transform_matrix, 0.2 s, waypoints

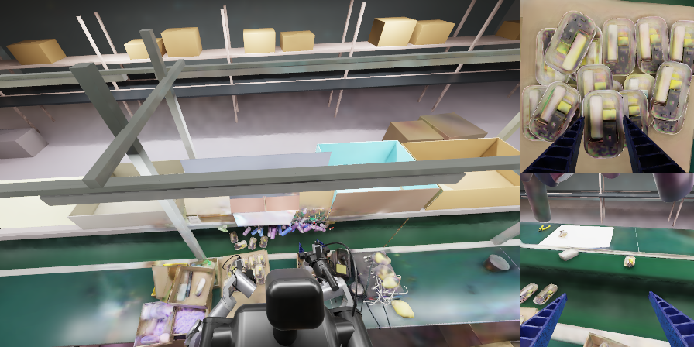R 441 -214 236, 95 16 -26, 17 -99 1, 103. L 318 173 53, 37 7 -92, 19 -98 0, 51. Camera -73 49 1337, 70 -1 -71, -4 -100 -3
right matrix: 0.254 0.165 0.953 0.441 0.057 -0.986 0.156 -0.214 0.966 0.014 -0.260 0.236; gripper: 0.103
left matrix: 0.907 0.193 0.375 0.318 0.178 -0.981 0.074 0.173 0.382 0.000 -0.924 0.053; gripper: 0.051

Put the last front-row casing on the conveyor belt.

left matrix: 0.883 0.251 0.397 0.421 0.227 -0.968 0.107 0.236 0.411 -0.004 -0.912 0.054; gripper: 0.033
